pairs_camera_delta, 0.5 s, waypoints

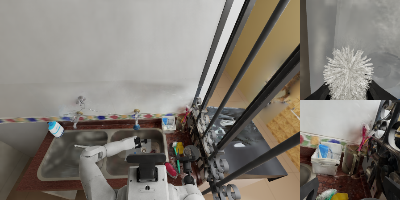R 268 387 1023, 2 -77 63, 97 -13 -19, 89. L -131 494 1467, 2 47 88, 19 86 -47, 43. Camera 1220, -2 -68 -73

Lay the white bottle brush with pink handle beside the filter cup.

R: position x=+0 y=+0 z=+0 | L: position x=-2 y=+10 z=+0 rotation rx=-0.3 ry=-0.7 rz=+0.0 grip=+15
